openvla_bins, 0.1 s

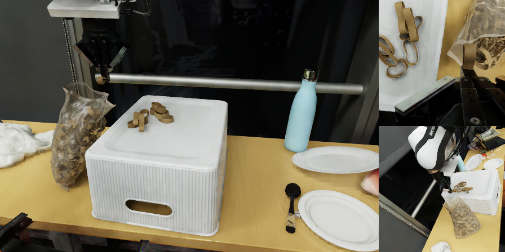R -210 -123 650, -3 89 45, -100 -4 2, 3. Camera 443, 1 -89 -45

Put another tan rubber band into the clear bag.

122 127 130 128 115 122 0
